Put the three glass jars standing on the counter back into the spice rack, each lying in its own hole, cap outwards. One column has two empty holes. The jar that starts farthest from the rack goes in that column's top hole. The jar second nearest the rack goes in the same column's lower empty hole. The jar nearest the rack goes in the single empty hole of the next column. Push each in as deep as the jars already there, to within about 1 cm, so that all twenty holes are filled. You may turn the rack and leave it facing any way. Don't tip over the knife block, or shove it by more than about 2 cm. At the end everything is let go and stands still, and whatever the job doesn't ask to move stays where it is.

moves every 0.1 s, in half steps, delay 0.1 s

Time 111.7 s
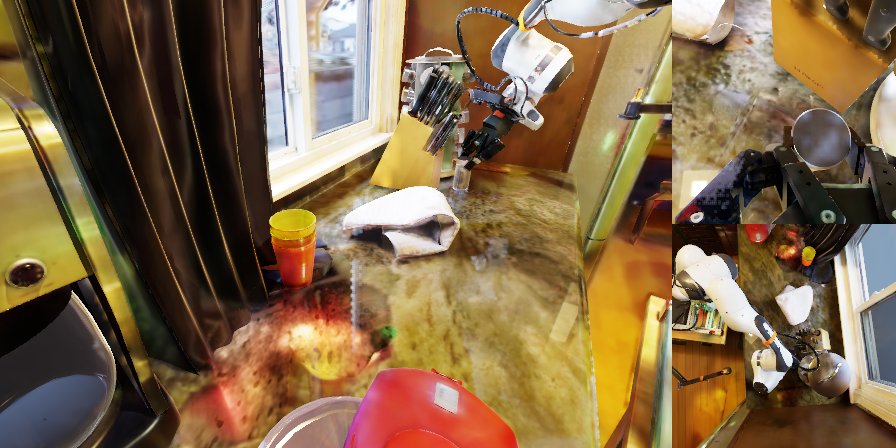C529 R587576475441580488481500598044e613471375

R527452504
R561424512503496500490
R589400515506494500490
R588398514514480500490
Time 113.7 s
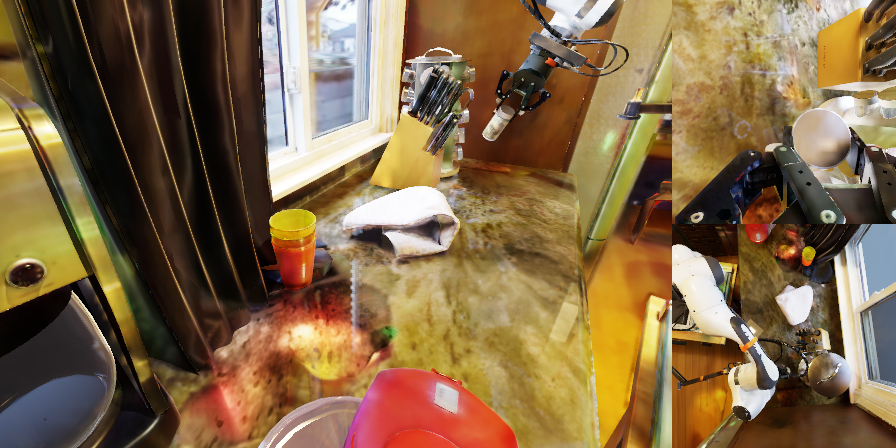C529 R611542483451587491418457537044e625465372

R520452500537448500490
R518452501537450500490
R518454504538450498490
R517456506538450498490
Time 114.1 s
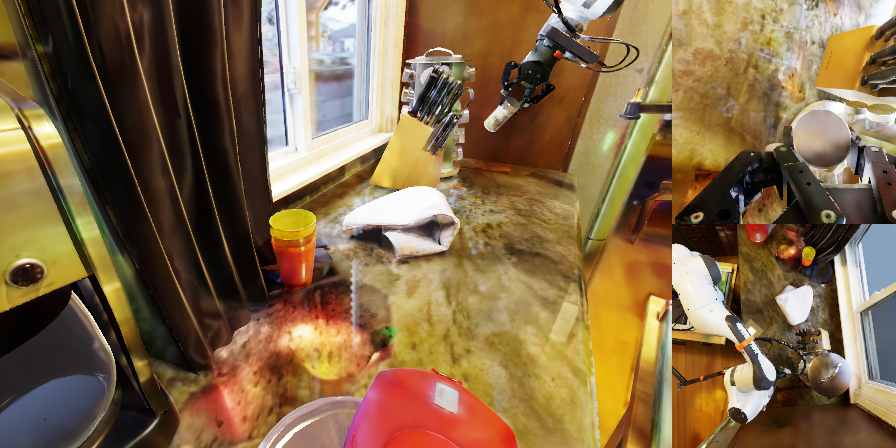C529 R614538484453588493412453511044e627463370

R517456506541450498490
R517458508541450498490
R516460510541450498490
R516460510541450498490
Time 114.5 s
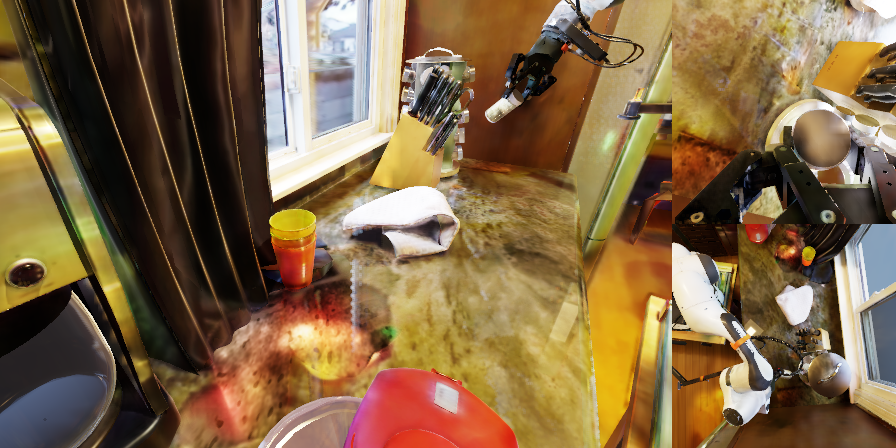C529 R616533485453588497413454483044e629462369

R514462511542452497490
R513462513542452497490
R513462513544452498490
R513464510544452498490
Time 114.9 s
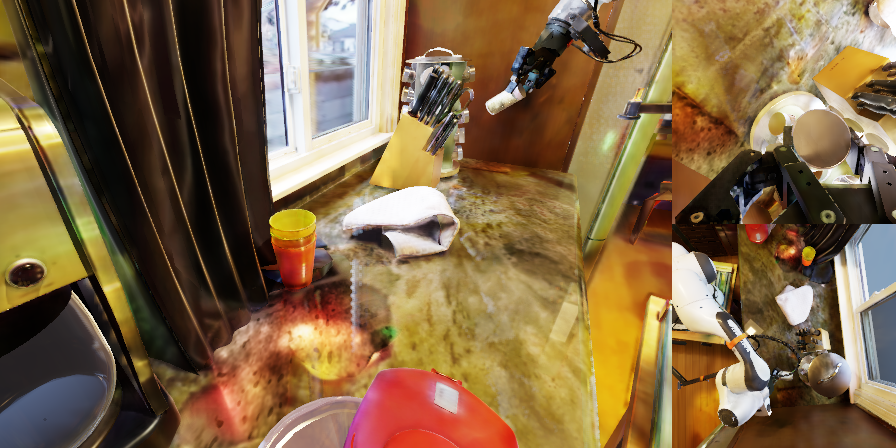C529 R617529488454589502420459457044e630461368

R513464510544452498490
R511466508544452498490
R509466508544452498490
R506468508544452498490
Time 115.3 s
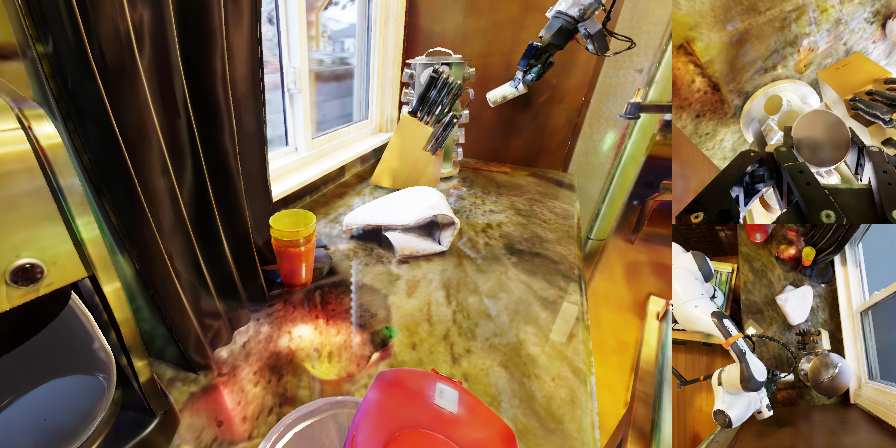C529 R619526490453588507432469434044e631460366

R504468507544452498490
R503468508544452501490
R501468510544452501490
R500468511545454503490
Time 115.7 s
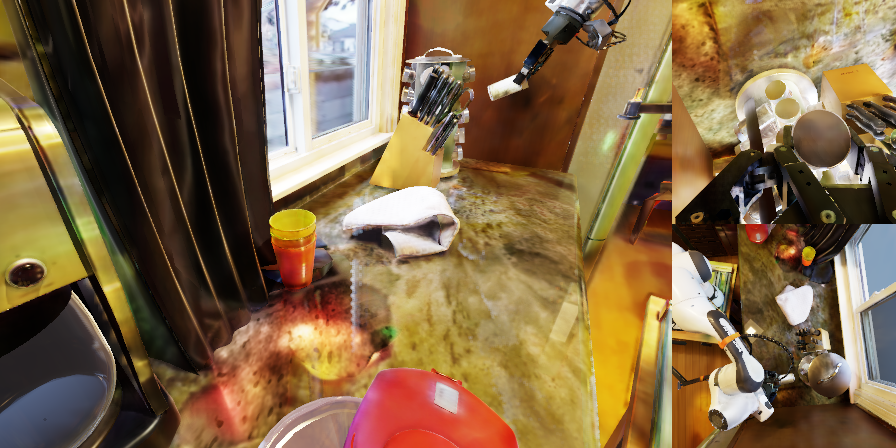C529 R620523491452587511449483416044e632459366

R499468513547454504490
R496468513545454505490
R496468513545454505490
R496468513547454504490
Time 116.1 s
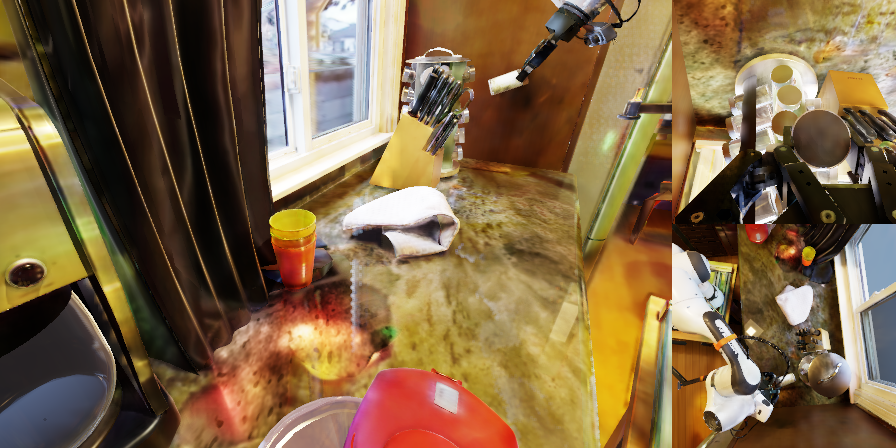C529 R620520493448584515469498405044e634459366

R496468516547456504490
R494468514544458504490
R494470514542460503490
R494472511534472503490
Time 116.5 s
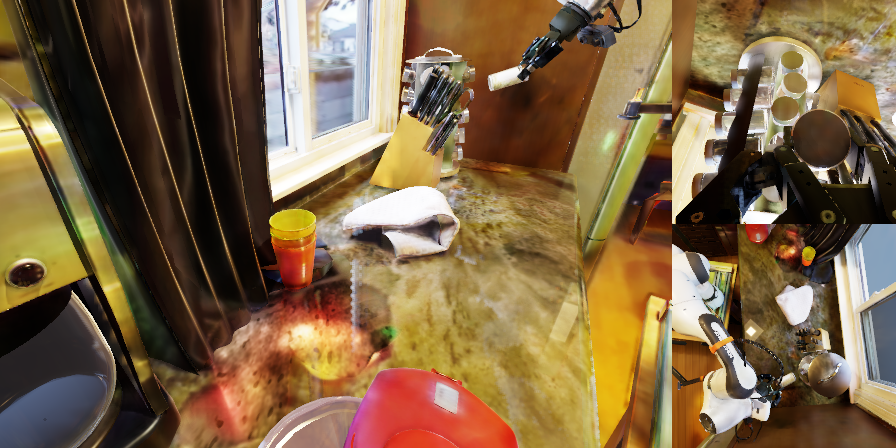C529 R620519495444581518489514402044e635459366

R496476510525482503490
R494478509517490503490
R496480507514494503490
R496480507513496501490
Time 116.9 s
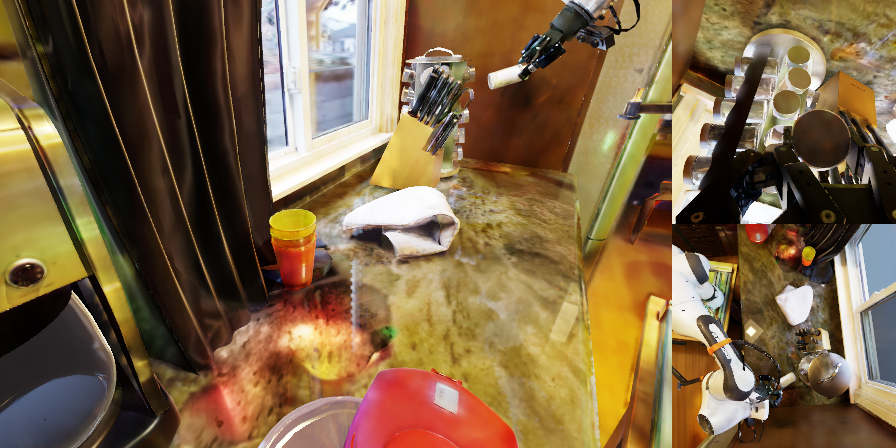C529 R620518495443580519495519402044e635459366

R496480507511496503490
R497484503510498501490
R497488500507498501490
R500494497
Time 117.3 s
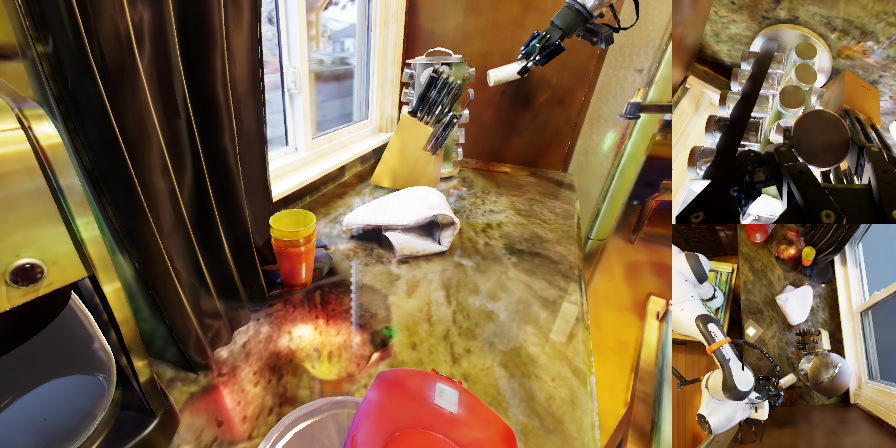C529 R620515497442579522497524403044e635459365

R499500496
R500506494
R500506494
R499506496
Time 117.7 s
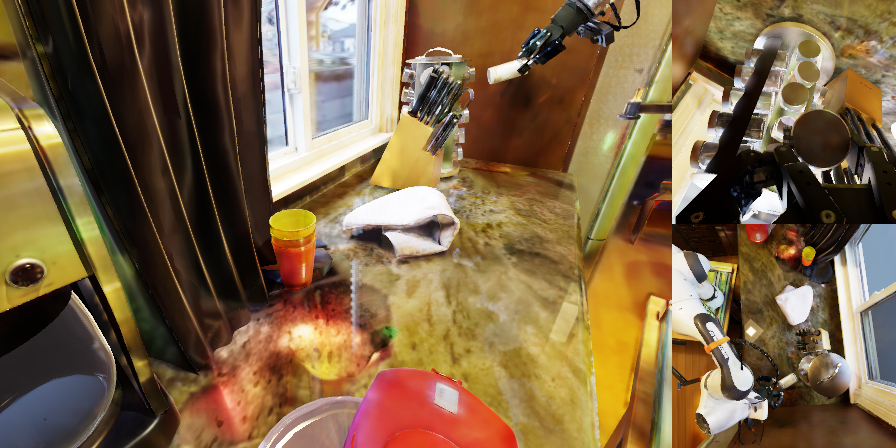C529 R620515497442578522497525403044e636458365

hold
hold
hold
hold
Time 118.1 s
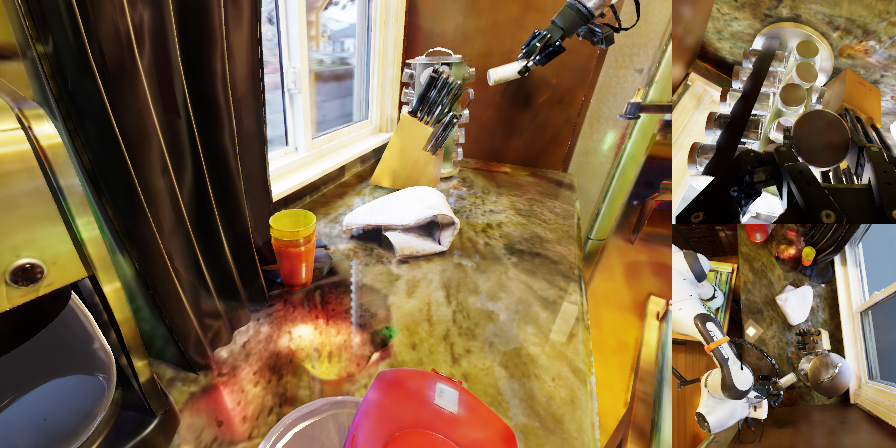C529 R620516496442578522497525403044e635459365

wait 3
R490522518499500496490
R480542537497498489490
R479550544499498487490
R480552548497498480490
R486546548496498473490
R483532543494498472490
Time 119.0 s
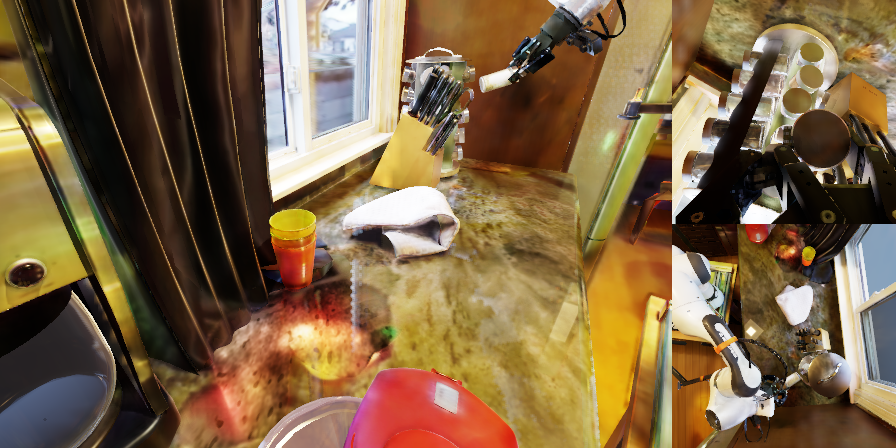C529 R615522500445581521500525403044e633460367

R478522540496502473490
R470518536496504479490
R466518528496504484490
R468520524496504487490
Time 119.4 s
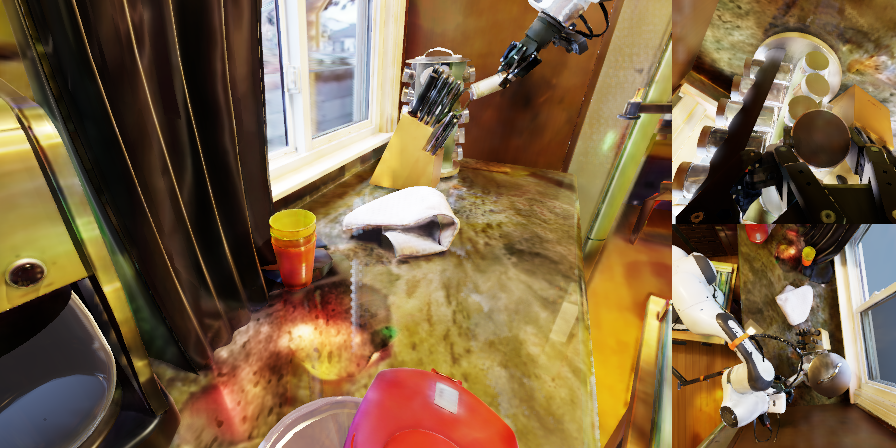C529 R610524503451584520503525403044e631463370

R473522521496504490490
R477522520496504490490
R480520520497504492490
R479514518496504493490
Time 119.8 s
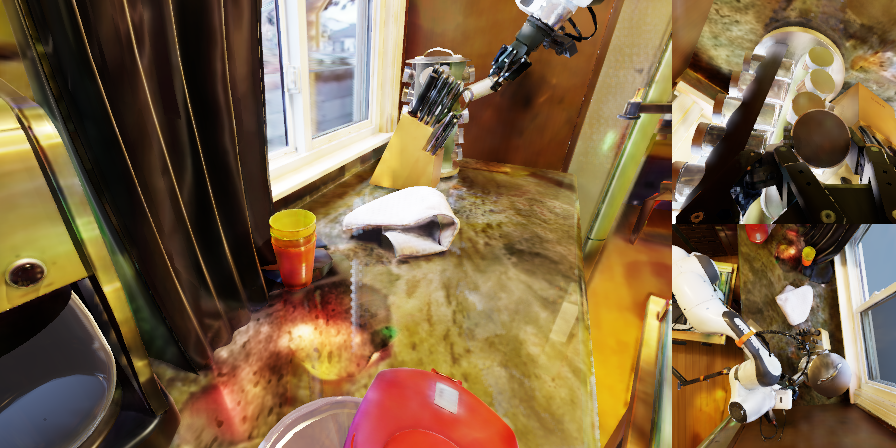C529 R606526504451585520503525403044e629463371

R483510517496504493490
R492504517496506496490
R499498518497506500490
R502500518499506507490
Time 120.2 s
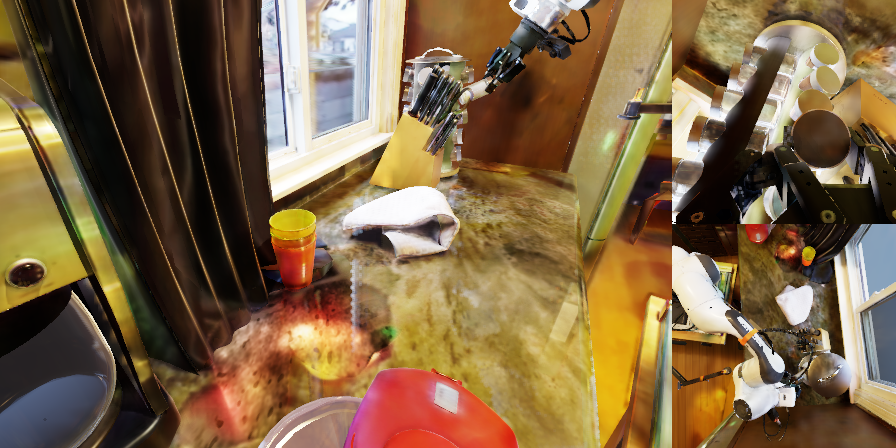C529 R603527503451585520503524403044e628464371

R502504518500504514490
R500508517500504520490
R497512514502502524490
R494512511503500525490
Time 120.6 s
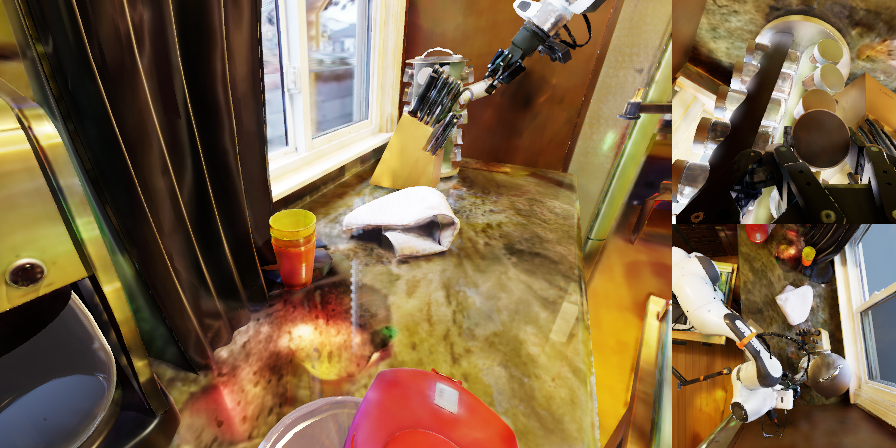C529 R604528505445581521499524403044e630464372

R493514510503500525490
R490514510503500523490
R489516509503498520490
R489512509501498513490
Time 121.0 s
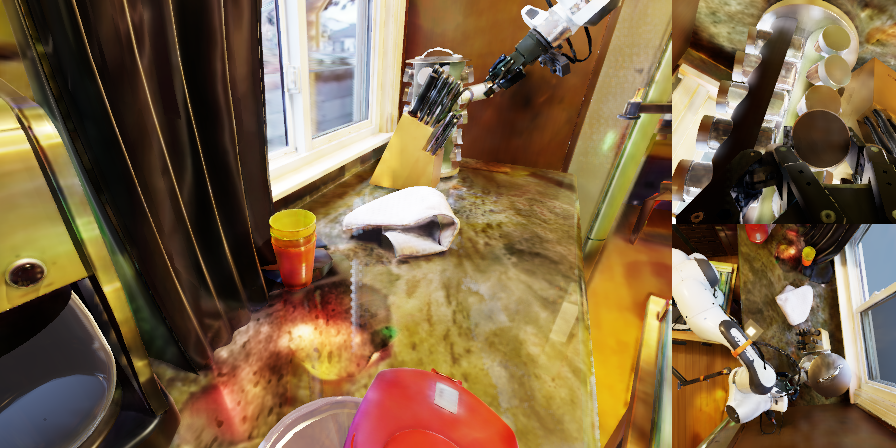C529 R603530505436573522495525403044e631465373

R486512509501498510490
R484512510500498508490
R483514511500498508490
R483514511500498506490
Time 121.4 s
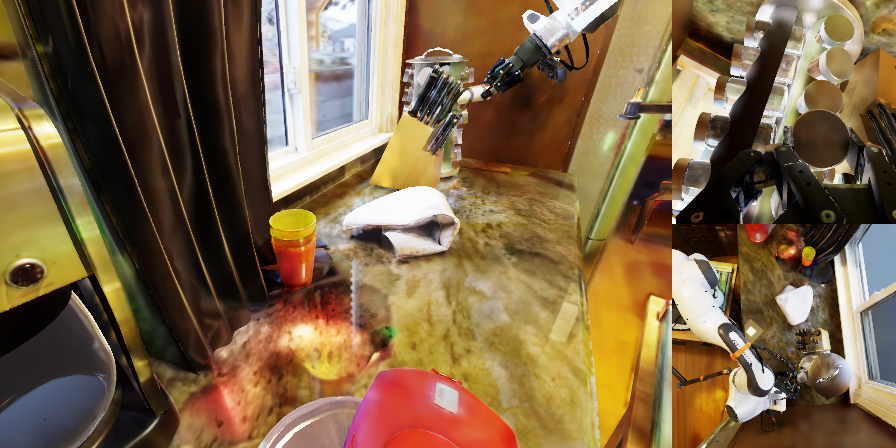C529 R601531505432570522494525403044e632465373

R490510510
R496508510
R499508510
R501508510
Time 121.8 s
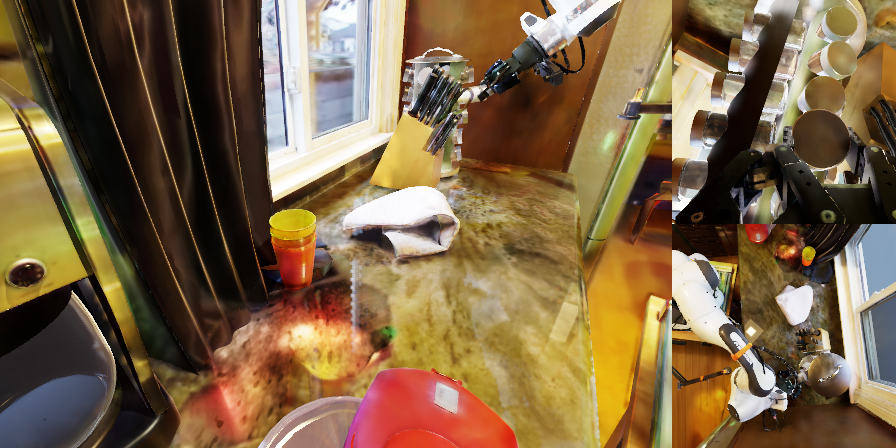C529 R599532505431569522494525403044e632465374

R501508510
R501508510
R501506510
R500504508
R500504508
R501504507
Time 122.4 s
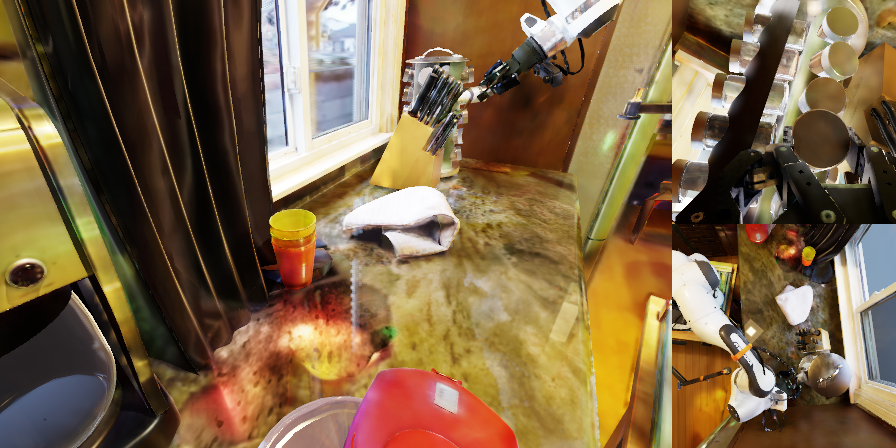C529 R599532506431569522494525403044e632466374

R501504504
hold
hold
R499502496
